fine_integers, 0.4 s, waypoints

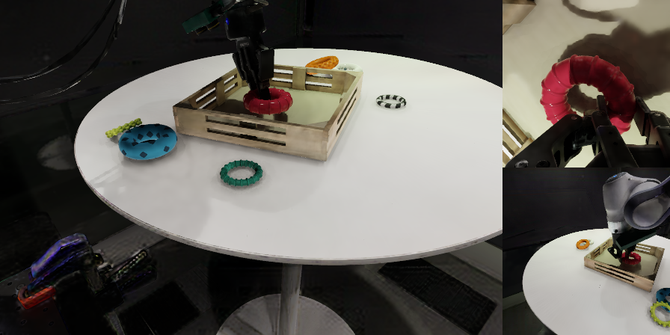R 616 172 37, 1 -26 -96, 24 94 -25, 29. Camera 171 -331 291, 54 65 -54, 76 -65 -4
61579,17181,3703,3631,30554,-4071,2914

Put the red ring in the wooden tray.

62034,18381,2262,3250,30509,-3898,49
